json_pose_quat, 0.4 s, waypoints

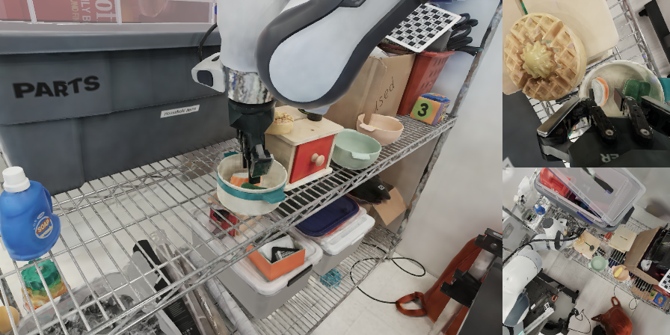R 711 34 49, 12 -22 -97, -89 41 -20, 39. Camera 357 382 353, 61 -60 -51, -65 -75 10
{"arm": {"position": [0.711, 0.034, 0.049], "rotation": [0.008, 0.530, -0.838, 0.125], "gripper": 0.039}}

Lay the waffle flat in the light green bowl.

{"arm": {"position": [0.683, 0.049, 0.142], "rotation": [-0.004, 0.335, -0.938, 0.092], "gripper": 0.040}}
